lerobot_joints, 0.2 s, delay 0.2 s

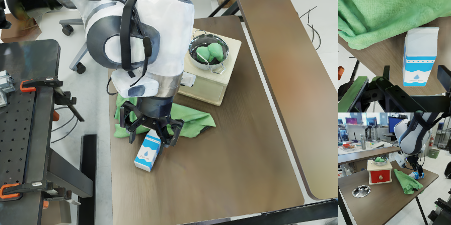R joints 31 51 -28 -103 -1 135 126, 574 -25 45, -20 -40 -89, 91 -41 -2, 72. Camera 613 -237 624, 3 46 -89, 100 -6 0
{"j1.pos": 31.5, "j2.pos": 51.4, "j3.pos": -28.2, "j4.pos": -103.2, "j5.pos": -1.5, "j6.pos": 134.6, "j7.pos": 125.7, "grip.pos": 81}

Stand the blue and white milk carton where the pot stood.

{"j1.pos": 30.3, "j2.pos": 53.3, "j3.pos": -27.1, "j4.pos": -102.6, "j5.pos": -0.5, "j6.pos": 137.9, "j7.pos": 125.1, "grip.pos": 81}
